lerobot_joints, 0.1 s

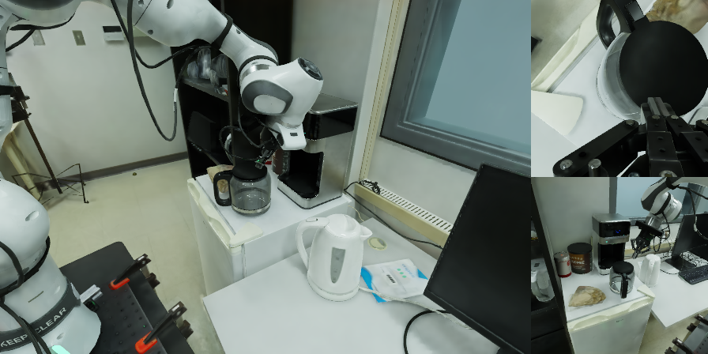R joints 23 19 -30 -113 44 117 31, 589 55 206, 0 49 -87, 87 43 25, 0. Camera 110 -490 576, 59 64 -50, 74 -68 0
{"j1.pos": 22.8, "j2.pos": 18.6, "j3.pos": -29.9, "j4.pos": -113.3, "j5.pos": 43.9, "j6.pos": 116.6, "j7.pos": 31.1, "grip.pos": 0}

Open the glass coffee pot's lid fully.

{"j1.pos": 19.8, "j2.pos": 22.9, "j3.pos": -30.0, "j4.pos": -107.5, "j5.pos": 45.3, "j6.pos": 110.6, "j7.pos": 31.8, "grip.pos": 0}
